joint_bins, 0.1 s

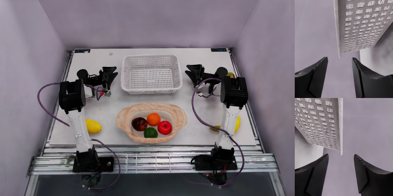R joints -8 137 71 75 -85 -82, 509 -210 106, 23 97 0, -1 0 100, 47. L joints 9 136 70 66 84 88, 510 218 103, 26 -97 0, -2 -1 -100, 47. Camera -172 19 959, 50 1 -86, -1 -100 -2

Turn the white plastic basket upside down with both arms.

128 128 129 129 128 130 142 128 128 128 128 128 128 139
